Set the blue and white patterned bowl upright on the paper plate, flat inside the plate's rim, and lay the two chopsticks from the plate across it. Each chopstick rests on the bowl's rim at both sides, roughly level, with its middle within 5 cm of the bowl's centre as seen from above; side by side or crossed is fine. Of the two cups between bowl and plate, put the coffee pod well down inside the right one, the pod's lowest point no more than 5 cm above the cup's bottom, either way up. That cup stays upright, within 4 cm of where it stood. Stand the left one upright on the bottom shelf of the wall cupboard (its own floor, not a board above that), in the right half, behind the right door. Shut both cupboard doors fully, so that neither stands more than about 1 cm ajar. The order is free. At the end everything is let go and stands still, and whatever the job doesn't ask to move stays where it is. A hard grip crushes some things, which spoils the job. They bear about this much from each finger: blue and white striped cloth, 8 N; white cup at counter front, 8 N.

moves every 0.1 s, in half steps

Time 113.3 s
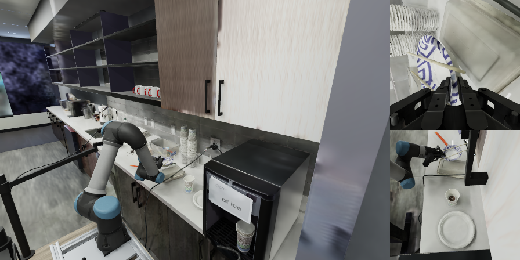C517 R427688605527559576474580447012

R526496480
R526496478500504500500
R528496478
R529494475500506500500
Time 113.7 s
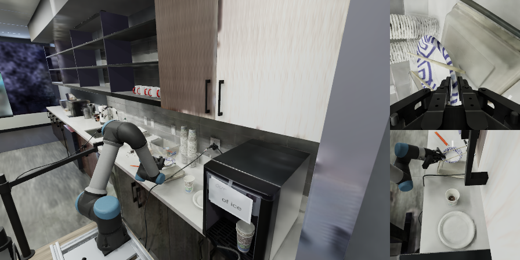C517 R431687601529559575473580447012

R530496477
R528494478500506500500
R528496478
R527494476500506500500
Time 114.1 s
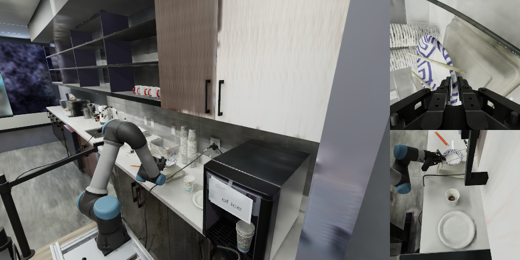C517 R436686597531559574471580448012

R528496478
R526494478
R528496478500504500500
R527496476
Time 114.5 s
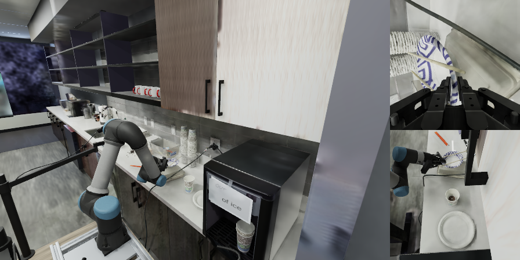C517 R440685593532559574470580448012

R527496476500506500500
R527496476
R527496476500506502500
R529496475
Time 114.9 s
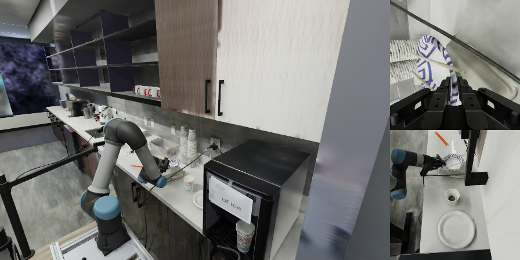C517 R444684589534559573469580449012

R526494478498504500500
R526496478498504500500
R526498478500506500500
R529500475500506500500
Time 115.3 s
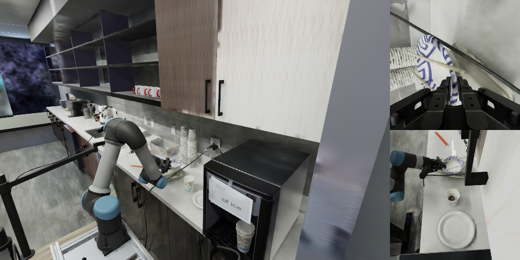C517 R449683585536559572468580450012

R527498476500506500500
R527498474
R527500476500506502500
R527500476
